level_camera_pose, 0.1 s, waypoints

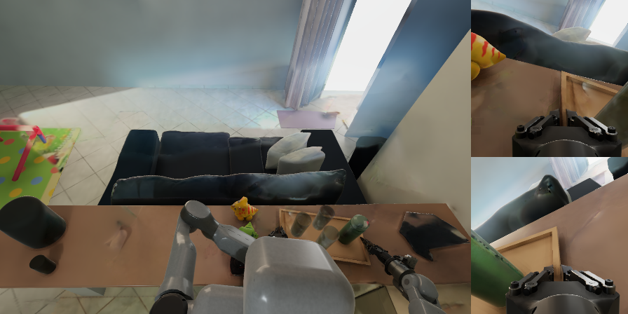R 663 1080 420, -13 56 82, 91 40 -13, 14. L 256 1076 474, 30 55 78, 92 -39 -8, 13. Camera 1104, 2 75 66, 100 -3 0
R666770355487556582591540487014 L564769368530555578592461492013

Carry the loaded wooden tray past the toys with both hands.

R665765358486552584591540490000 L566765369532552579591459490000
